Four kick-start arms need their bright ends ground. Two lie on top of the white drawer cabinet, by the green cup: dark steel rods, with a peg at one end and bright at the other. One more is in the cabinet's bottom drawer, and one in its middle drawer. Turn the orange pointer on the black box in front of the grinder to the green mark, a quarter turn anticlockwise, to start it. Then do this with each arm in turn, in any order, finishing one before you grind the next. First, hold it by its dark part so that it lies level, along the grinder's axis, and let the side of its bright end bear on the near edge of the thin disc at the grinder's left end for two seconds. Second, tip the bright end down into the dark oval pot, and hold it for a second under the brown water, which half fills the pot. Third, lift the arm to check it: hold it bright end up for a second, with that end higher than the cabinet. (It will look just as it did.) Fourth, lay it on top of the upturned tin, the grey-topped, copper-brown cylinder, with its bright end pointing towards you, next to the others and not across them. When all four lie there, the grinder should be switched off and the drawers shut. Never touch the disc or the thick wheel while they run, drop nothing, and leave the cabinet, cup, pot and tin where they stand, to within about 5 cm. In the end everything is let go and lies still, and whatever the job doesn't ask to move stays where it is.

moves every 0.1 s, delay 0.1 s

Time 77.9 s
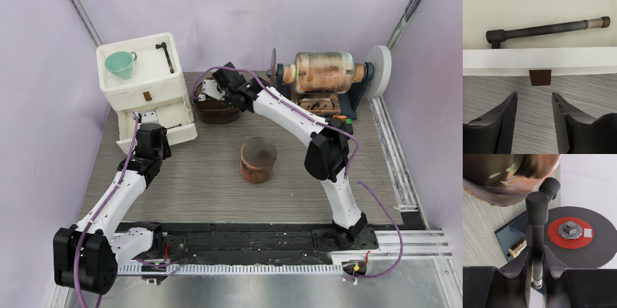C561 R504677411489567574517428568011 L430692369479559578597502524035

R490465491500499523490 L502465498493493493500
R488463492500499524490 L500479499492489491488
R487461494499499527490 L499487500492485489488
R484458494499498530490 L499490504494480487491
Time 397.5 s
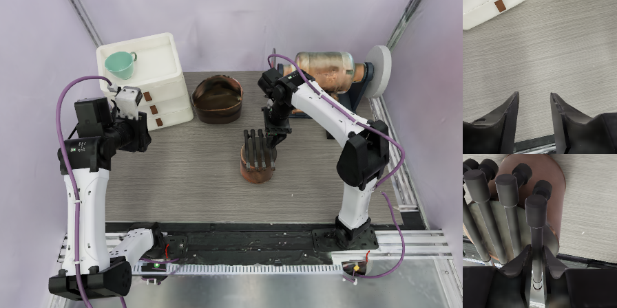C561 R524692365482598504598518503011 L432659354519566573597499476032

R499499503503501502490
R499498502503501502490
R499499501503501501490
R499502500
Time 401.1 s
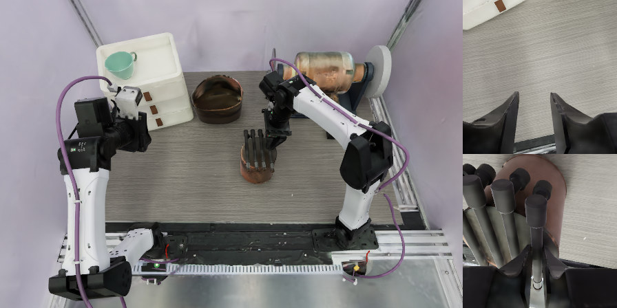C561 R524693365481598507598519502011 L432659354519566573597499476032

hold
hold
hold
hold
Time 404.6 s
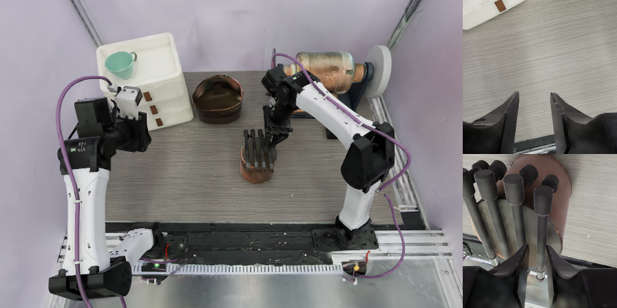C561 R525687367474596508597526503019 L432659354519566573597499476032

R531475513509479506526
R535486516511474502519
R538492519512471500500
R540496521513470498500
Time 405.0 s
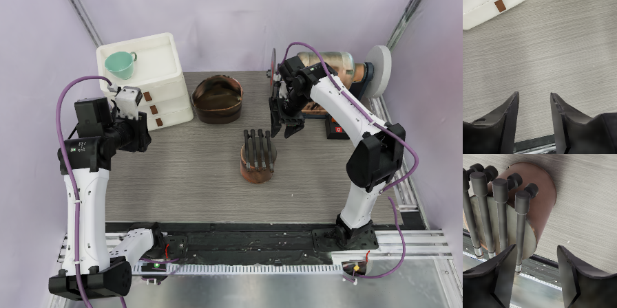C561 R534685373470595511594528521044 L432659354519566573597499476032

R540499522514469497500
R528498516511475498500
R528501517510475498500
R531504518510474497500
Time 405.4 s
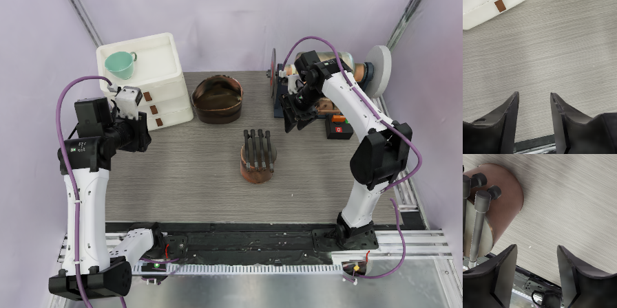C561 R544686379470594515588521543044 L432659354519566573597499476032

R526504514507479497500
R531507517508478496500
R532511517508476495500
R527510513505480496500
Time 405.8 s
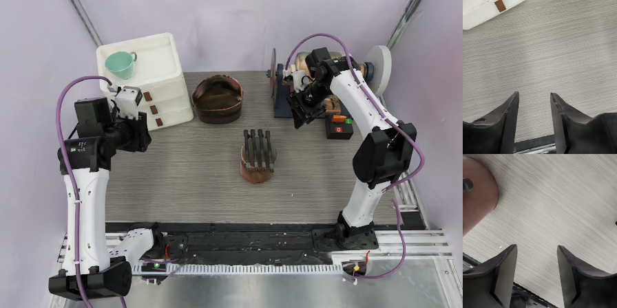C561 R552686384470594519579513560044 L432659354519566573597499476032

R532513514505479495500
R535514515506476494500
R527512512505480496500
R532513513505478495500
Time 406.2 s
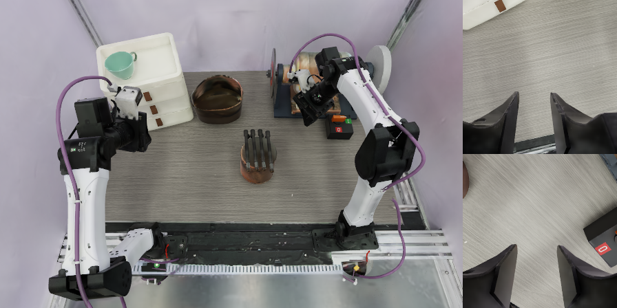C561 R562689389472594521569505572044 L432659354519566573597499476032

R534513514506476494500
R527511511504479495500
R532512511505478494500
R534513512505476494500
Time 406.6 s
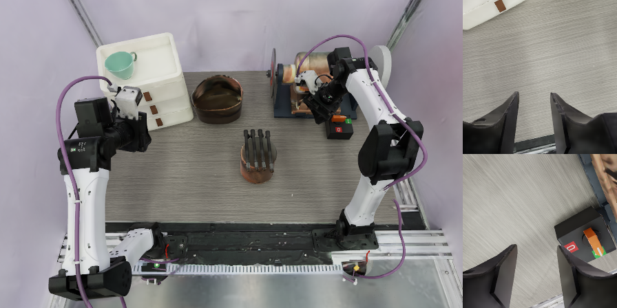C561 R570690393473594523556496583044 L432659354519566573597499476032

R541514513507473492500
R546515514507472491500
R532512509504477494500
R527511508504478494500
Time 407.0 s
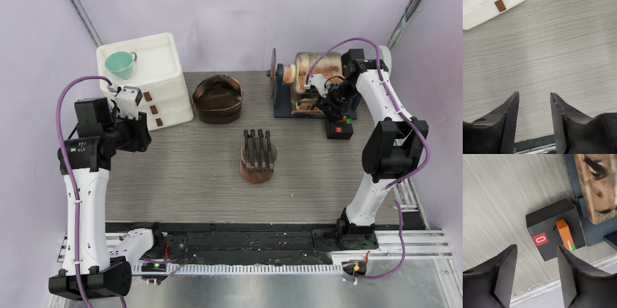C561 R582693397476594526538485591044 L432659354519566573597499476032

R524510506503479494500
R525510505503480495500
R521509503501484496500
R518510501500487497500
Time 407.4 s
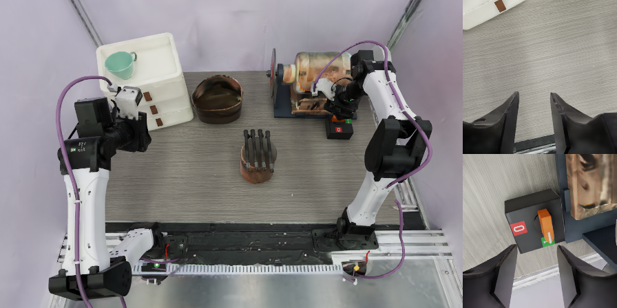C561 R589694400477593527523478595044 L432659354519566573597499476032

R514510500499488498500
R514510499499490498500
R514510498498491499500
R512510497498492499500
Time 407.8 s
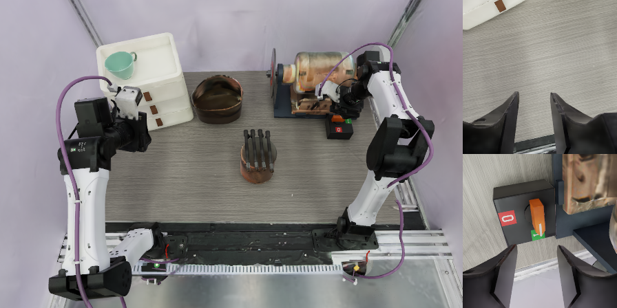C561 R593695401478594528515475596044 L432659354519566573597499476032

R511510497498493499500
R511510497498493500500
R510509497497494500500
R508508496497495500500
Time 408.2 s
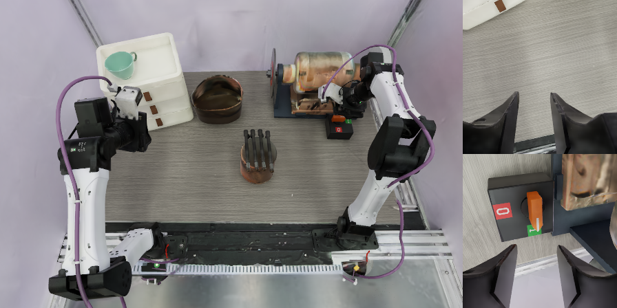C561 R596696401479594528510473596044 L432659354519566573597499476032

R504507496497496501500
R502506496497496501500
R502506495497497501500
R502506495496497502500
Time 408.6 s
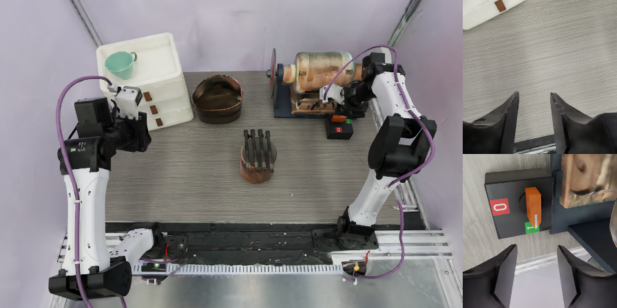C561 R596696401479594528508473596044 L432659354519566573597499476032

R501506495496498502500
R500505495496499502500
R498501496
R497496498
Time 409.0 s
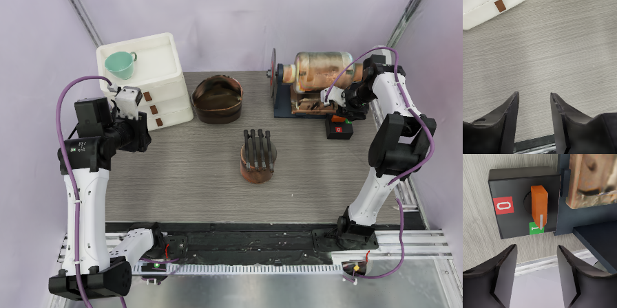C561 R597699400478595524507477597044 L432659354519566573597499476032

R498495500
R499494502
R500494503
R500495503
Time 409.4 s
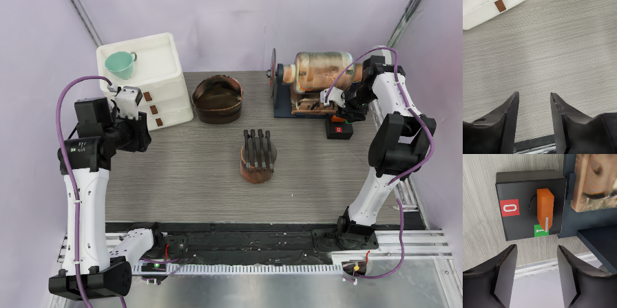C561 R597699399477595523507478597044 L432659354519566573597499476032

R500496503
R500498502
R500498501
R500498501
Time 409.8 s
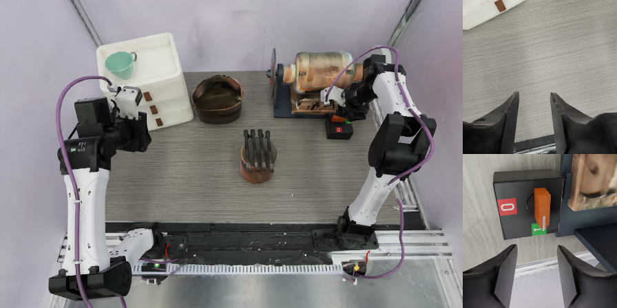C561 R597698400477594524507477597044 L432659354519566573597499476032

hold
hold
hold
hold
